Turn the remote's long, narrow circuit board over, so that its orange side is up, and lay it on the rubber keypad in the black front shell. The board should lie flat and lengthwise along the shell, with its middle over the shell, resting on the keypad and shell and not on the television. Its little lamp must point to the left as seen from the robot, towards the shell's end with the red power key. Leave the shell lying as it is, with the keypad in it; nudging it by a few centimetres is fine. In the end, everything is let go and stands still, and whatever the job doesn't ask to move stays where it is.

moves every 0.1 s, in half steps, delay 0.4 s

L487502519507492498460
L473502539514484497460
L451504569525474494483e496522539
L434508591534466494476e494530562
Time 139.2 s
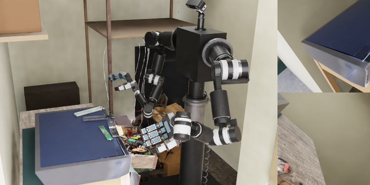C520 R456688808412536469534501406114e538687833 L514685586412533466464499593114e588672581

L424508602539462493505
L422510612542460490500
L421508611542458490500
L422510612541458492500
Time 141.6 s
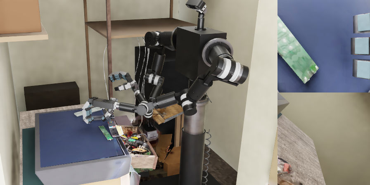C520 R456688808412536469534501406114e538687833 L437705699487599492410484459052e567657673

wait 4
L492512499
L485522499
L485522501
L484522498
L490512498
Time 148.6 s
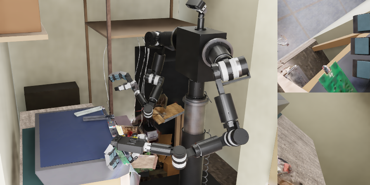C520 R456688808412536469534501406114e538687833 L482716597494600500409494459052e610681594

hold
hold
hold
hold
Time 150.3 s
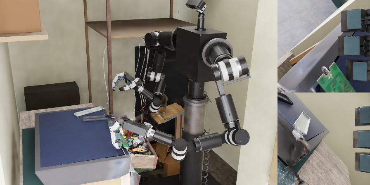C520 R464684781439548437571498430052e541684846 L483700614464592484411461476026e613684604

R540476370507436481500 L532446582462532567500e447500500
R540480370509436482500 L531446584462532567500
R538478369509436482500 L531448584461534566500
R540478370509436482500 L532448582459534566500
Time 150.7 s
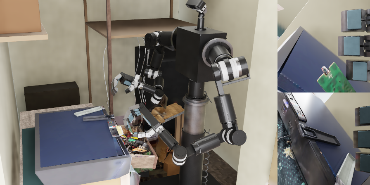C520 R474678749488560421596487475052e533682855 L491687634416549477447417517026e609685610

R539478372509438480500 L530448581461532566500
R538474369508438479500 L530450579461532566500
R538472373505440481500 L527452576462530563500
R534468380503442480500 L525456571463528559500
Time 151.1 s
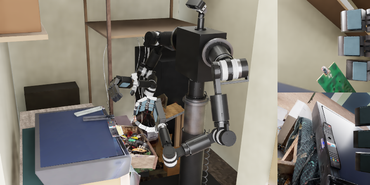C520 R481675724528564428596475515052e521681853 L496677650401502490494411546026e598684607

R524472413502458484500 L517466553471520543500
R513478443500474487500 L509478533481514527500
R509488471500488496500 L505490517491506514500e480494508
R501494492 L500498504e497502509
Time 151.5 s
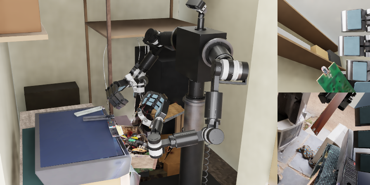C520 R489671697564562454576461552052e505682836 L502666667412456519545438564026e585680603

Re491494501
Re491494501
hold
hold
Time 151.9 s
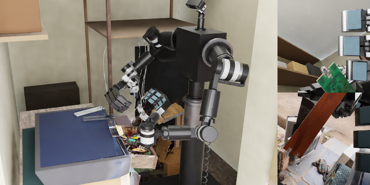C520 R491668686575557466563455563052e491676825 L504662672424444532560455566026e578677602

hold
hold
R508510495
R517518487
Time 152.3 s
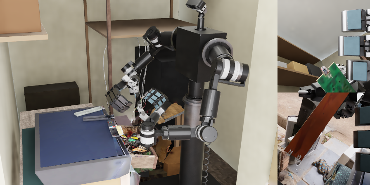C520 R492668686575558467563455564052e491676825 L504662672424444532560455566026e578677602

R521522484498500499500
R523520485496500500500
R524518487
R525518490
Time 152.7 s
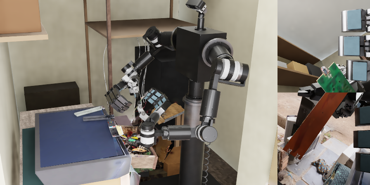C520 R492669685574558466563456563052e492677825 L504662672424444532560455566026e578677602

R518512492
R513508494
R508504496
R504500500
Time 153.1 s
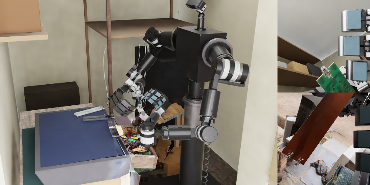C520 R497674682574558465564457564052e503682821 L504662672424444532560455566026e578677602

hold
hold
R500502500500500500475
R500500500500500500475
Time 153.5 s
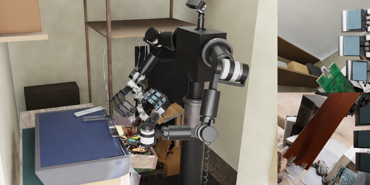C520 R499675682574557465563457564052e507683820 L504662672424444532560455566026e578677602

hold
hold
hold
hold
hold
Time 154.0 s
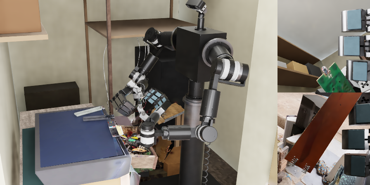C520 R499675682574558465563457564027e507683820 L504662673424444532560455566026e578677602

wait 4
L499502497500502500532
L497502497500502500532
L497502497500500500508
L498502495
L500502494
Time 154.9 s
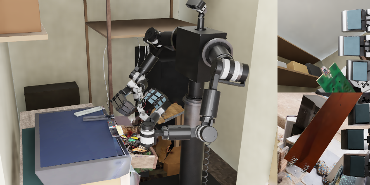C520 R499675682574557466563457564026e507683820 L504662672424444532561455566037e577677602

L502502494
L518514485
L536526477
R483494506502502501500 L553530455
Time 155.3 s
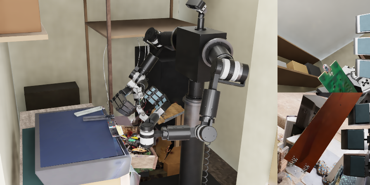C520 R499675682574557466563457564026e507683820 L504662672424444532561455565057e577677602

R465486513503502503500 L563532438
R439508516516510525500 L562524425
R415534516530518545500 L556514418
R408546513536522552500 L543512435
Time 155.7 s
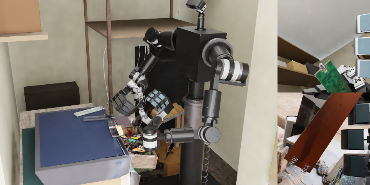C520 R499675682574558466563457564026e505682820 L509666668424444532561455566057e582678599

R406550512537524554500 L533510452
R410556512537524554500e499498468 L515504476
R411554510537524554500e523512460 L504500495
R426556505530520545500
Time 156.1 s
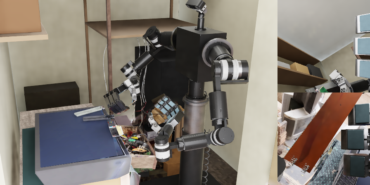C520 R485679685555578470578464551026e489675822 L521670652424444533561455565057e593677589

R431564502526516539500
R454556498515508523500
R479542494504502506500e540522491
R490522498e537522497
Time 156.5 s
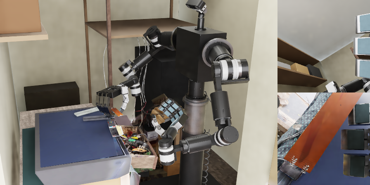C520 R465691688514598490595489528026e486673816 L525670647424444533561455565057e597676586

R503504499
hold
hold
hold
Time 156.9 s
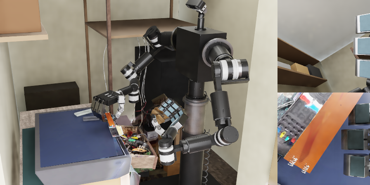C520 R455702688499600499598501522026e491675812 L525670647424444533561455565057e597676586

hold
R509508499
R517516500
R520516499
R519518501e547522500
R511520500e551524502
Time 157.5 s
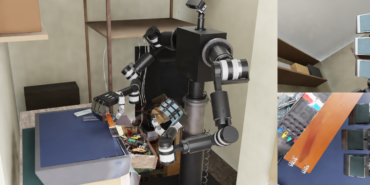C520 R456702688499600499597501522026e493676812 L525670647424444533561455565057e597676586

R504522500
R506520500
R500512500
R500506500e524510498
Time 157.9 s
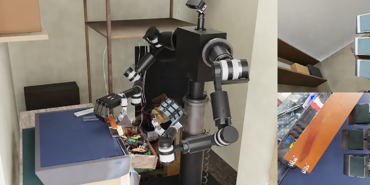C520 R460706687499600499597501523026e497679812 L525670647424444533561455565057e597676586

Re524510498
hold
hold
hold
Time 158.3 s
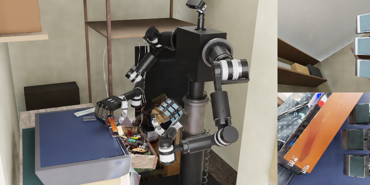C520 R460709688500600499597501522026e501680812 L525670647424444533561455565057e597676586

hold
hold
R500498500500498500521
R500494500501498498521
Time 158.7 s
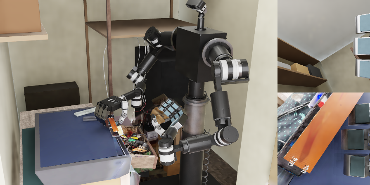C520 R461710687499600499597501523026e503681812 L525670647424444533561455565057e597676586

R500472500501500498505
R501448498e515504493
R498430529e505504517
R498418557
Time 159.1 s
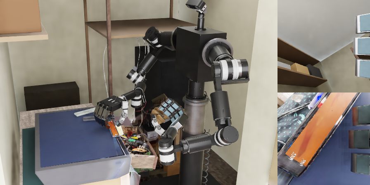C520 R461709687500600499597501524045e503681812 L525670647424444533561455565057e597676586

R499434578
R493448595
R492464580
R492478557
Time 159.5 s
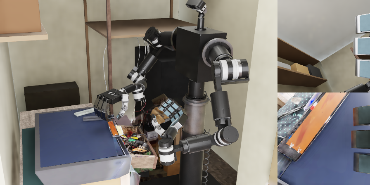C520 R461696691499600499597501524047e503681814 L525670647424444533561455565057e597676586

R494490528
R497498508e487494512
Re489494507
hold
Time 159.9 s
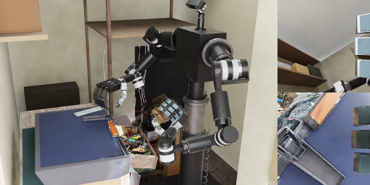C520 R459686708500600499597500523047e498680827 L525670647424444533561455565057e597676586

hold
hold
hold
hold
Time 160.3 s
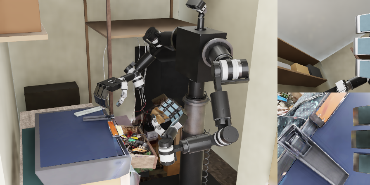C520 R459687710501600500597499524047e496679830 L525670647424444533561455565057e597676586

hold
hold
hold
hold
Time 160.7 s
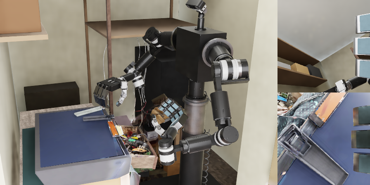C520 R459686710501600499597499524047e496679830 L525670647424444533561455565057e597676586

hold
hold
hold
hold
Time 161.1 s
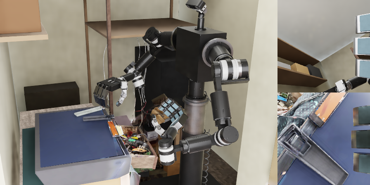C520 R459686710501600499597499524047e496679830 L525670647424444533561455565057e597676586

hold
hold
hold
hold
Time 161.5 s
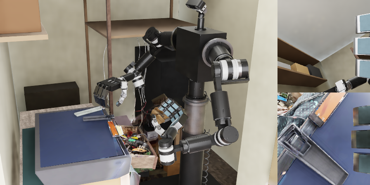C520 R459686710501600499597499524047e496679830 L525670647424444533561455565057e597676586

done
